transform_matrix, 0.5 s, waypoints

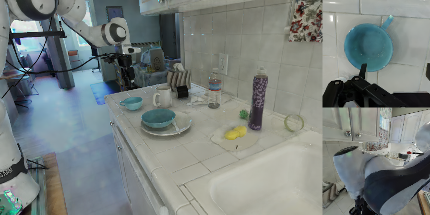R 564 291 110, -3 -17 -99, 5 98 -17, 88. Camera 185 -698 411, 46 80 -39, 85 -52 -8
matrix: -0.998 0.049 -0.025 0.564 0.052 0.984 -0.169 0.291 0.017 -0.170 -0.985 0.110; gripper: 0.088

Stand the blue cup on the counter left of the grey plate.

matrix: -0.997 0.034 -0.067 0.557 0.045 0.986 -0.163 0.292 0.061 -0.166 -0.984 0.116
